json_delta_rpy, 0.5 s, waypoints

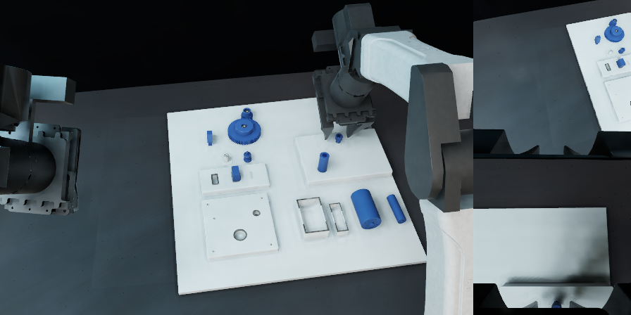R 479 -265 41, 44 0 -90, -2 -100 -1, 38. L 297 169 178, 59 -16 -79, -26 -97 0, 30. Camera -112 -3 708, 64 -9 -76, -15 -99 -2

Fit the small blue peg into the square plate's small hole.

{"right": {"position": {"x": -1.4, "y": -2.1, "z": -1.9}, "rotation": {"roll": -0.4, "pitch": 0.5, "yaw": -0.8}}, "left": {"position": {"x": -0.1, "y": 0.0, "z": -0.2}, "rotation": {"roll": 0.1, "pitch": 0.1, "yaw": -0.1}}}
